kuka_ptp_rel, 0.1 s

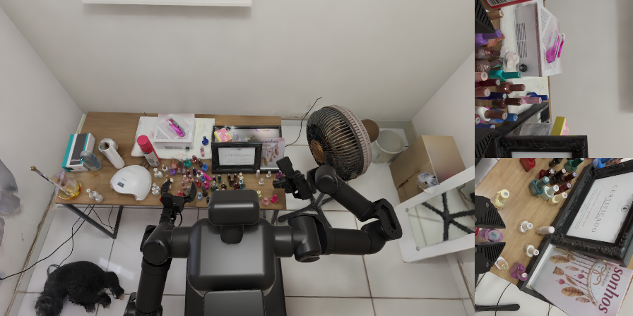R joints 6 -73 -11 -145 -125 63 -52, 330 -215 176, 44 25 -86, 51 -86 1, 17. L joints 47 14 10 -142 13 16 -3, 375 244 125, 95 -12 -29, -14 -99 -3, 108. Camera -197 -9 1361, 49 -1 -87, -3 -100 0

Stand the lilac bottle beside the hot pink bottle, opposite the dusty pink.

R: PTP_REL {A1 4.05, A2 7.95, A3 -4.49, A4 0.48, A5 7.52, A6 6.79, A7 4.56}
R: GRIP(0.0)
